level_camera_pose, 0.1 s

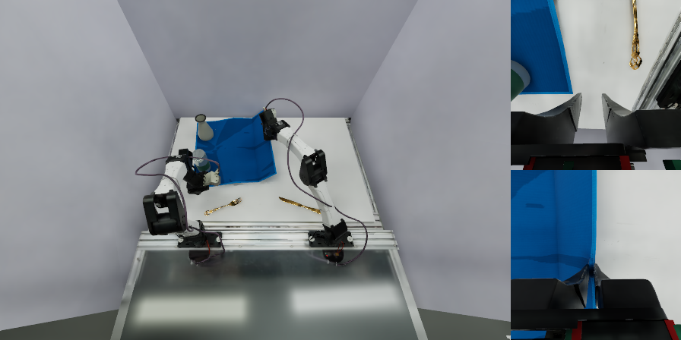R 75 873 725, -2 75 66, 99 -6 10, 9. L -283 887 404, 28 96 2, 11 -2 -99, 35. Camera 972, 0 86 50, 100 0 0
R519718431498575566599494510009 L429722351528596502511498401035

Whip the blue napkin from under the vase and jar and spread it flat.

R515716431493574567599499511000 L429721351527596502511499401036
